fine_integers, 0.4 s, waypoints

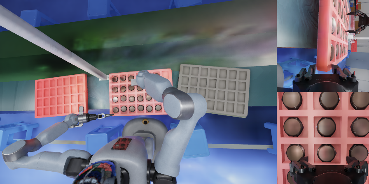R 450 -109 79, 1 -3 -100, 100 6 0, 95. L 232 186 75, 13 -91 -39, 5 -38 92, 42. Camera 284 -203 1148, 12 17 -98, 2 -99 -17
44968,-10912,7901,21345,22686,-320,9465,23230,18608,7471,19662,1344,910,4205

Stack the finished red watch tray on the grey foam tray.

45460,-25930,8844,21859,22247,-356,5388,25064,4565,8357,19734,806,542,0
